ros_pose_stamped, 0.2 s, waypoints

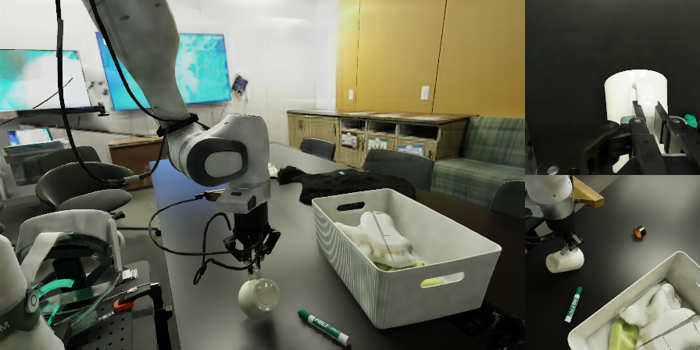R 429 56 123, -3 -2 -100, 100 -2 -3, 14. Camera 278 -429 508, 34 89 -30, 93 -37 -6
pose: {position: {x: 0.4293, y: 0.0562, z: 0.1234}, orientation: {x: -0.712, y: -0.701, z: 0.017, w: 0.004}}
gripper: {position: 0.0142}

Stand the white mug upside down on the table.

pose: {position: {x: 0.4426, y: 0.1156, z: 0.0834}, orientation: {x: -0.679, y: -0.661, z: 0.230, w: -0.222}}
gripper: {position: 0.0000}
